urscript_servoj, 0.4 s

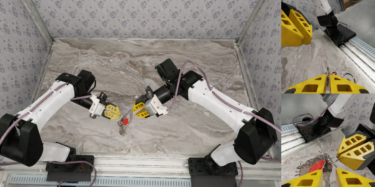R joints 40 84 69 -46 -65 -99, 141 16 257, -42 82 -38, 56 57 61, 14. L joints -20 78 56 -74 75 117, 139 85 233, -33 -91 -26, -85 40 -33, 1. Camera -163 -17 925, 50 3 -87, 3 -100 -1
servoj([0.6983, 1.4652, 1.1978, -0.7960, -1.1341, -1.7334]) # right
rq_move(218) # right
servoj([-0.3419, 1.3620, 0.9743, -1.2922, 1.3126, 2.0414]) # left
rq_move(252) # left

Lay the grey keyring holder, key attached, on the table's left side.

servoj([0.6958, 1.4701, 1.1972, -0.7935, -1.1037, -1.7318]) # right
rq_move(217) # right
servoj([-0.3447, 1.3619, 0.9741, -1.2901, 1.3041, 2.0404]) # left
rq_move(255) # left
